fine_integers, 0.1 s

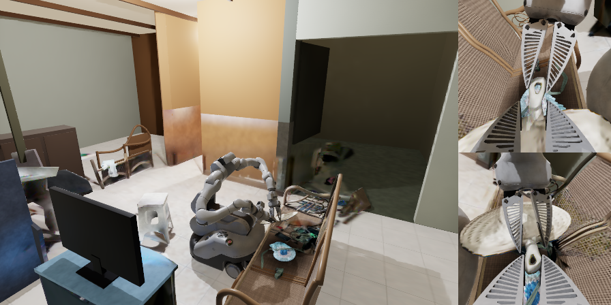R 436 -24 232, 44 64 -63, 87 -12 48, 29. L 447 25 220, 38 -64 -66, -90 -10 -42, 48. Camera 887 -1717 1359, -43 85 -30, 89 45 0
43601,-2388,23172,-18592,-19885,-12825,2918,44664,2491,21955,18575,-19770,11944,4848

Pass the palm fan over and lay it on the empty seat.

43773,-2460,23261,-18615,-19878,-12849,0,44476,2392,21978,18485,-19771,11895,4982
